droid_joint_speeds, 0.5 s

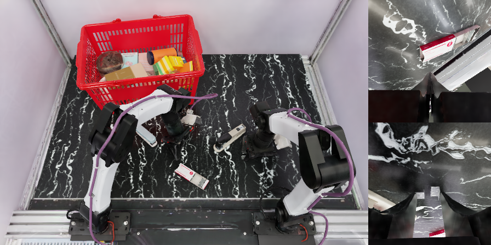R joints 12 96 51 -46 -1 95, 252 -212 15, -1 1 -100, -99 -14 0, 37. L joints -36 125 94 -71 28 2, 225 47 57, -41 -29 -87, -47 -75 47, 0. Camera -170 13 957, 51 1 -86, 0 -100 -1

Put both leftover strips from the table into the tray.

[0.00, 0.00, 0.00, -0.01, 0.00, 0.00, 0.73, 0.00, 0.00, 0.00, 0.00, 0.00, 0.00, 1.00]
